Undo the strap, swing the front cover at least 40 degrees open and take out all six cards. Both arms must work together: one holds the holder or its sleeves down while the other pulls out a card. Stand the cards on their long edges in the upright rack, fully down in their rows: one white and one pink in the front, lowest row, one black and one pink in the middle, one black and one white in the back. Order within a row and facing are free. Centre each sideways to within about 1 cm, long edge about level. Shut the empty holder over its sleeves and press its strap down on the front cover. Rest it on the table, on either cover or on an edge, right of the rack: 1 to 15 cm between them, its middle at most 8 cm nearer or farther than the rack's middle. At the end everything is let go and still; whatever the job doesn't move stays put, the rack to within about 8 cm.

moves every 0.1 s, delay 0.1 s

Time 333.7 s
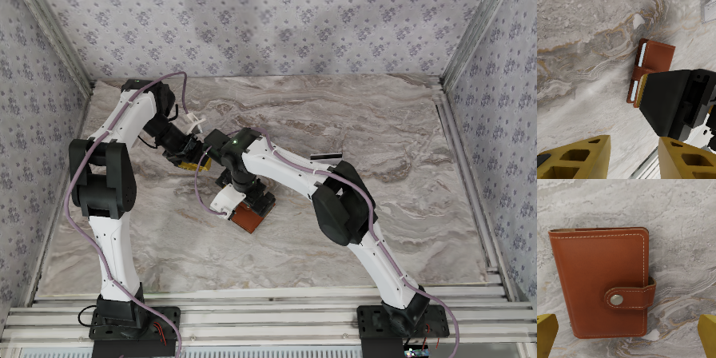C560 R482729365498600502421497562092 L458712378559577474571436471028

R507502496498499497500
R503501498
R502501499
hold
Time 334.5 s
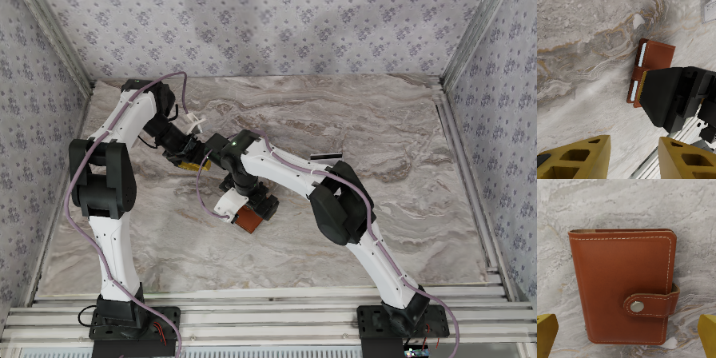C560 R485731364503600499421502561092 L458712378559577474571436471028

R499503501
R499508502
R498511503
R496513505
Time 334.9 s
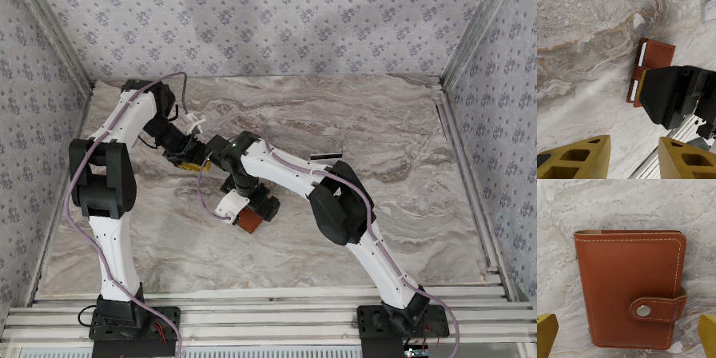C560 R486732363504600498421504561092 L458712378559577474571436471028

R494510506502499503500
R494511506502500503500
R494511506502500503500
R494511506502500503500
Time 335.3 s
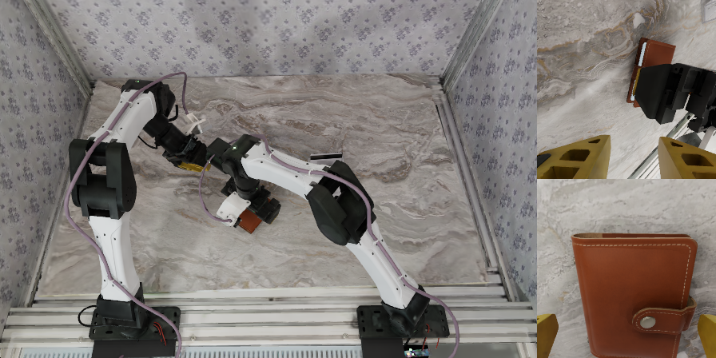C560 R486735363504600498420504560092 L458712378559577474571436471028

R494512506502500503500
R494512506502500503500
R494513506
R494510506
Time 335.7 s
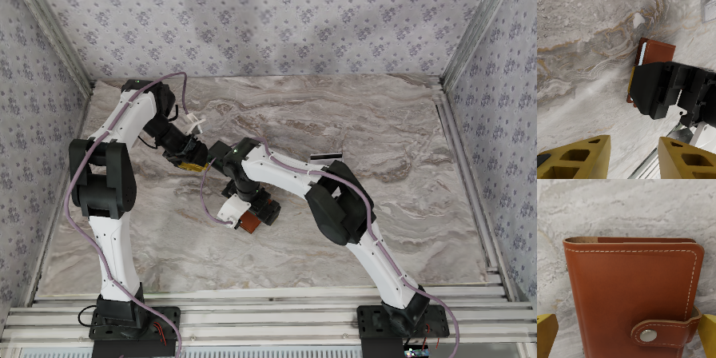C560 R486737363503600499420504560092 L458712378559577474571436471028

R494508506
R495505506
R495504505
R495504505
